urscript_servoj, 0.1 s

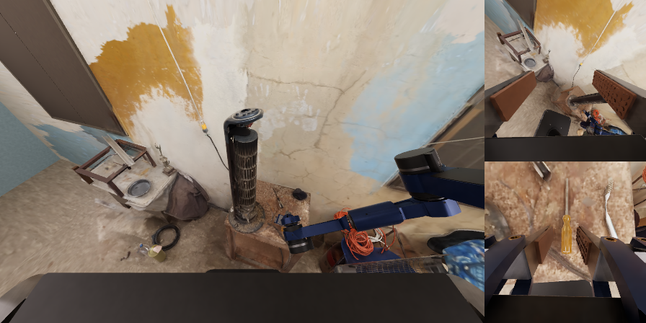R joints -43 79 -83 -155 -73 -55, 393 -209 38, 38 -16 -91, -41 -91 -1, 33. L joints -94 -12 -109 77 -131 110, 287 489 792, 74 -7 -67, 33 -83 45, 75. Torso joints 130. Base. Camera 21 2 858, 71 0 -71, 0 -100 0
servoj([-0.7574, 1.3860, -1.4438, -2.7111, -1.2668, -0.9587]) # right
rq_move(143) # right
servoj([-1.6486, -0.2011, -1.9081, 1.3501, -2.2926, 1.9170]) # left
rq_move(1) # left
set_torso([0.130])
set_base([0.000, 0.000, 0.0000])

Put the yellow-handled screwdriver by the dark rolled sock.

servoj([-0.7989, 1.4192, -1.4042, -2.7591, -1.2655, -0.9476]) # right
rq_move(138) # right
set_base([0.000, 0.000, 0.0004])
